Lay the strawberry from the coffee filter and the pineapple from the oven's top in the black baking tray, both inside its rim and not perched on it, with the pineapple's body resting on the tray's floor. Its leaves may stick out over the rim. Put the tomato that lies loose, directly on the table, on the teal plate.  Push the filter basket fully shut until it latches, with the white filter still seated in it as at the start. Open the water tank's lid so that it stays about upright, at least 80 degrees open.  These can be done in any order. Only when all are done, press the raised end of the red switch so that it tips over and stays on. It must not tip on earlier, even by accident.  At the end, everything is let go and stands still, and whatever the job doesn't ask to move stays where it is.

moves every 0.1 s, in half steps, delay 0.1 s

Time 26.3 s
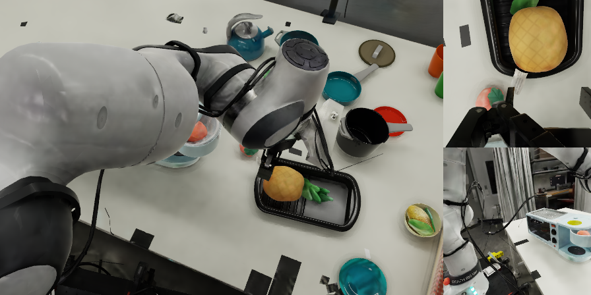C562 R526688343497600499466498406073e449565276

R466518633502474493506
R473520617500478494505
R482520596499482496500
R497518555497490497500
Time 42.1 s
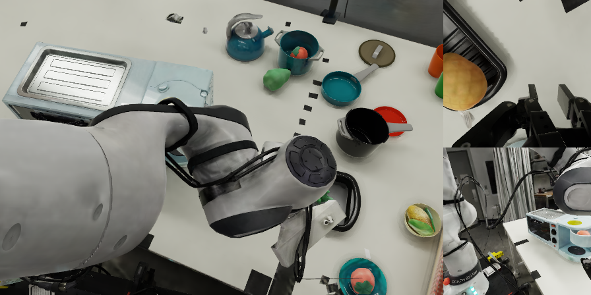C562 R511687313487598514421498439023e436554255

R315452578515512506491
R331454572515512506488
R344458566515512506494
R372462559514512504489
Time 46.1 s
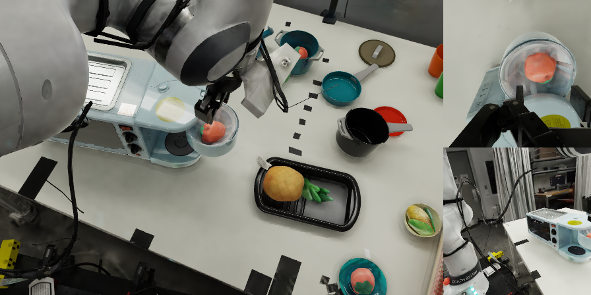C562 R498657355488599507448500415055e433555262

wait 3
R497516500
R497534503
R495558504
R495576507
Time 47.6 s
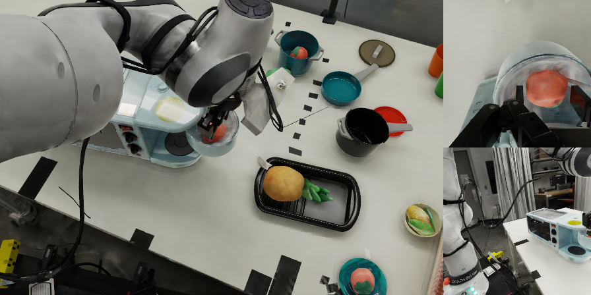C562 R498674355486599505448497415055e438558268

R489522509506500498493
R489524509506500498493
R489522509506502498495
R489522509507502496500
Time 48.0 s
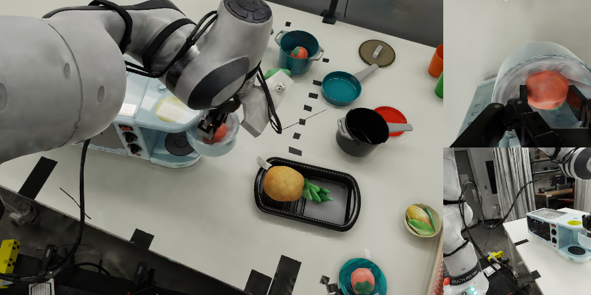C562 R498676355486599505448497414048e439558269

R489516509507502496493
R491512508505502496493
R490510506
R491510508
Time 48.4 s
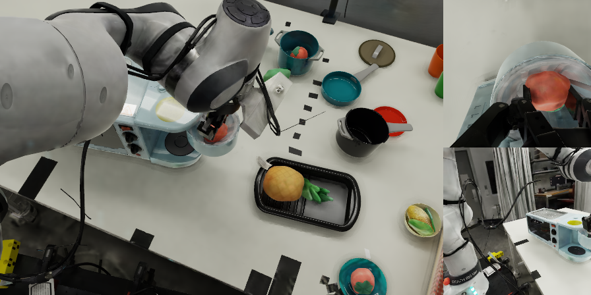C562 R498677356487599505448497415041e439558269

R492508506505502496500
R492508506505502496500
R491508505
R491504502
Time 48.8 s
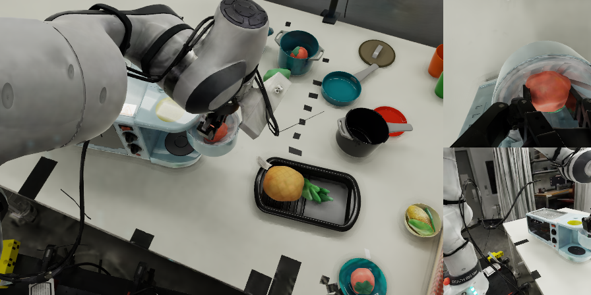C562 R498678356488599506448499414041e439558269

R493500501
R496496498
R499494498501502502460
R499494498500500500460
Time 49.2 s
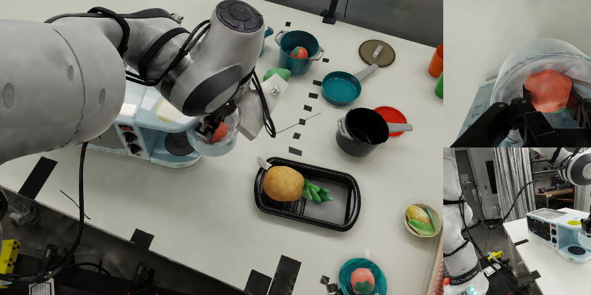C562 R497678357488599507448500415040e439558269

R499494498500500500461
R499496496500500500460
R499496496500500500460
hold
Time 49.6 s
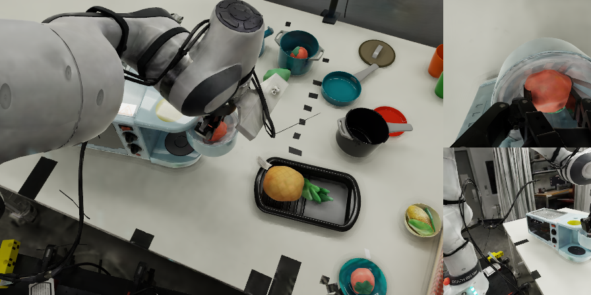C562 R497678357488599507448500415040e438558269

hold
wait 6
R504478499
R507456496
R510432494
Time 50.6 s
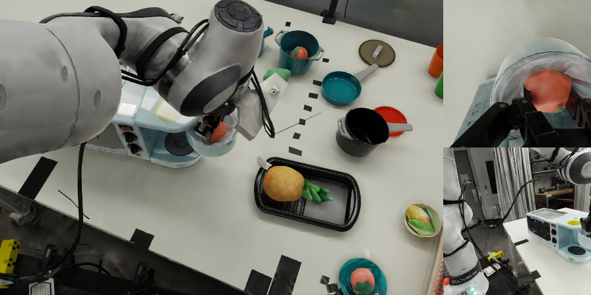C562 R497677356489599508448501415040e437557268

R514412491
R534416484
R552428477497498500490
R566454473494498500490
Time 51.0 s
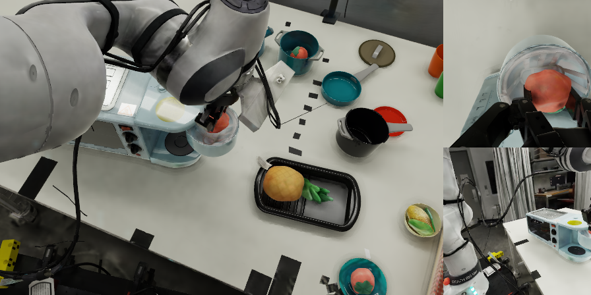C562 R499665355489599509447502416040e435556264

R572476471493496498490
R579492470492494496490
R585502470492494496490
R615522463490492495490
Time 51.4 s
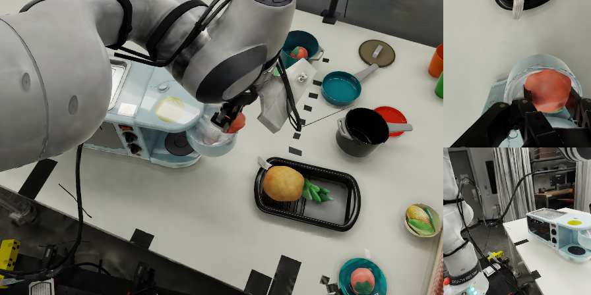C562 R508661351491599509446503416040e437556263

R640538455489492496490
R646552453489492496490
R641560457489492496490
R626560467489492496490
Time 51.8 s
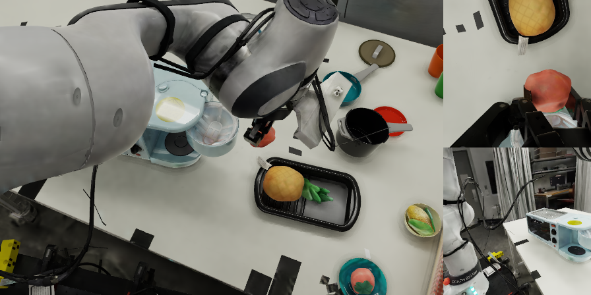C562 R526666342493600507446502416040e443559266

R613556476490492495490
R626562472491492492490
R645570464492492491490
R658576458491492489490
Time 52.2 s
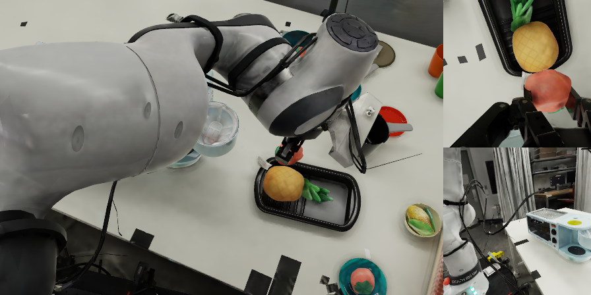C562 R540673337495600504447501415040e452564270

R661580456492492491490
R638570468492492491490
R611558480494492492490
R574538495495492494490
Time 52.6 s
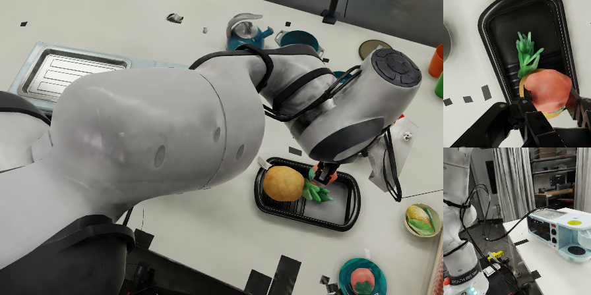C562 R556681330497600503447501415040e461571273

R548522504493492495490
R532512507495492497490
R524508506495494497490
R519508505495494497490
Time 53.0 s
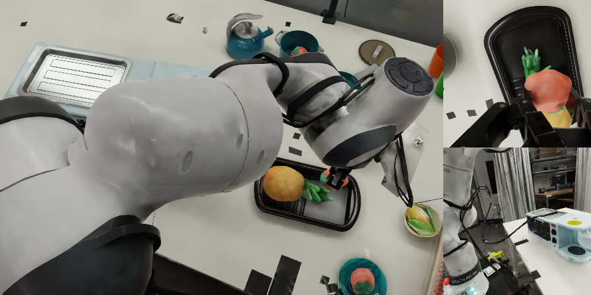C562 R562684330499600502447501415040e465574274

R517510501495494497490
R514512501496494498490
R510510502
R504506502
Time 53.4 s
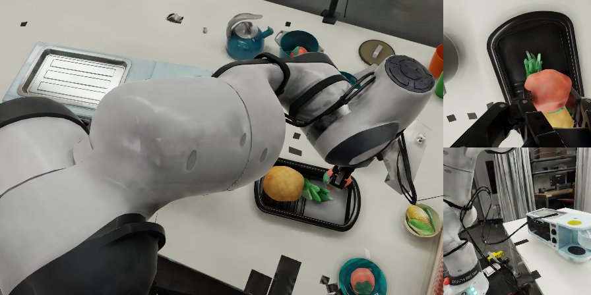C562 R564685330500600501449501414040e466576275

hold
hold
R497494497
R496496495
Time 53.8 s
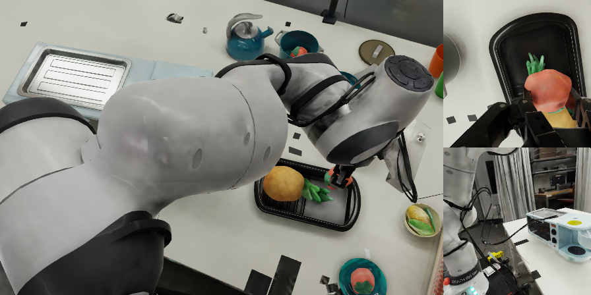C562 R564685330500600501450501413040e467577275

R496496495
R495498497
R495498497
R496496498
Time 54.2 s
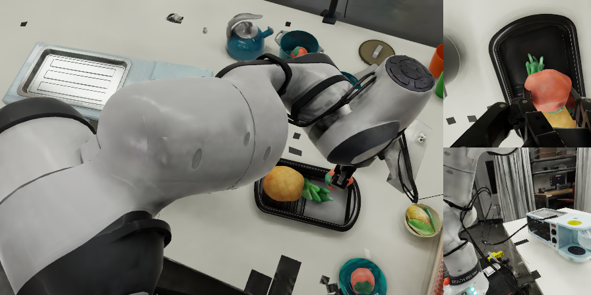C562 R564685330500600500450500413040e467577275

R496496498
R497496500
R511514491
R523530481
R539560472
R554586465
R553608476
R549620487
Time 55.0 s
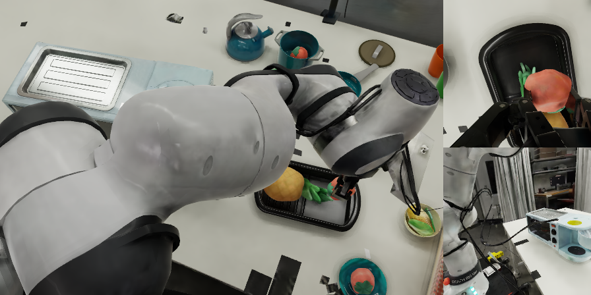C562 R568692324499600498450497413040e470580276

R537610503
R527594514506502498490
R521572519507502496490
R520556520507502496490
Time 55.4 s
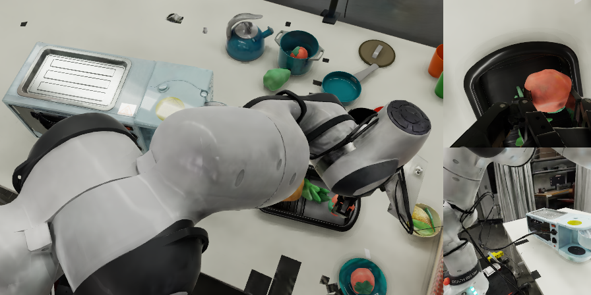C562 R570706321498600496450496413040e475586277

R520546520509502498490
R517544520509502498490
R515536518509502498517
R515528518509502498517
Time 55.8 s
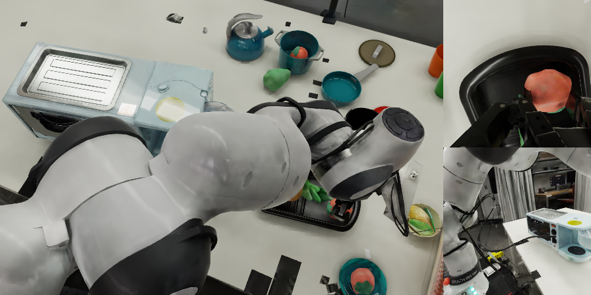C562 R570711322498600496451496413040e476589278

R514520517509502498517
R515516518510502497510
R514514517510502497500
R513516515509502498500
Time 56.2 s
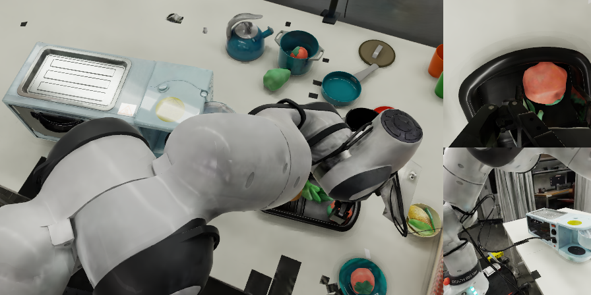C562 R571712322499600497451497413057e477590279

R510514512507502499500
R506512508
R505506506
R503502503
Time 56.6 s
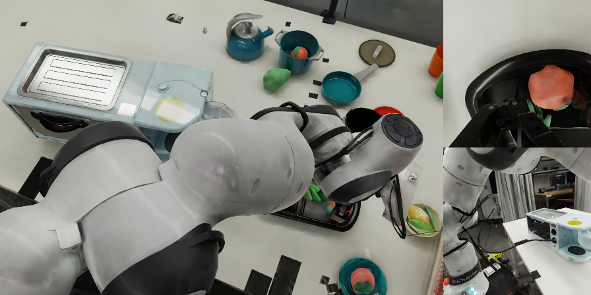C562 R572714324499600500450500414057e478591278

hold
hold
hold
hold
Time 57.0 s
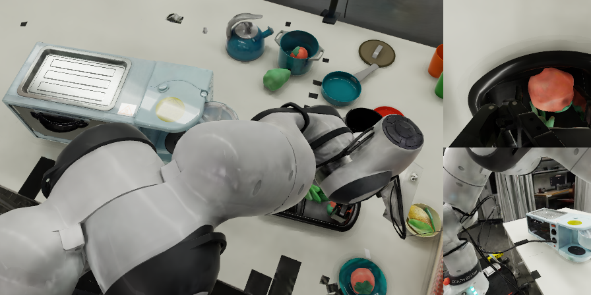C562 R573714324500600500450500414057e478591278

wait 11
R496472498
R496448498
R496408498
R495376497
R482370500495508507500
R467376501492516512500
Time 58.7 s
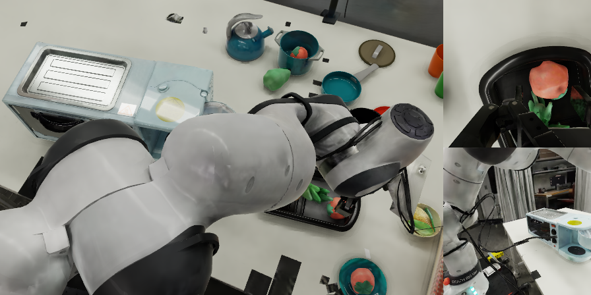C562 R573701325499600501450501414057e476587277

R432408515483542530486
R404438532476562543486
R385458547471578556478
R383470557468586558487
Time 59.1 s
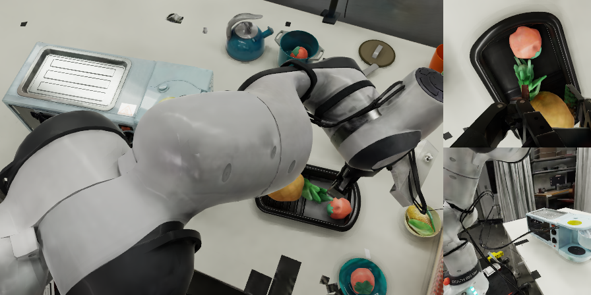C562 R558688328479598496433482428042e473585277

R388478560465590561478
R393484559463592562486
R403486556465586558481
R415486551467580554487
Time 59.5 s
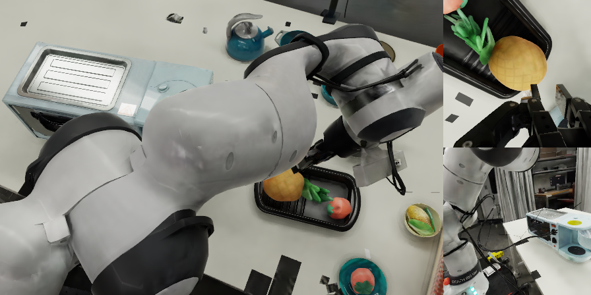C562 R538683337447585499421450466018e476591280

R428486542471568546489
R437484534475558539500
R432482534478552536491
R419480537480550535494
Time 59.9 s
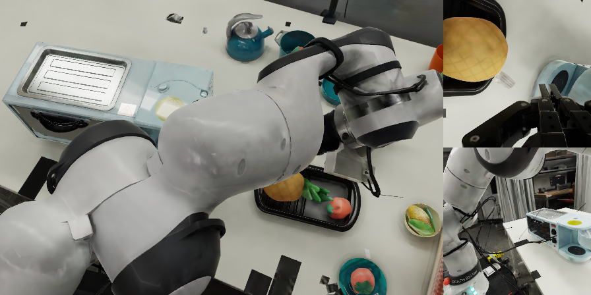C562 R527681344431572509428431496005e478594281

R416486531484538527500
R419488521486524517500
R415488517489516509500
R409490519491510502500
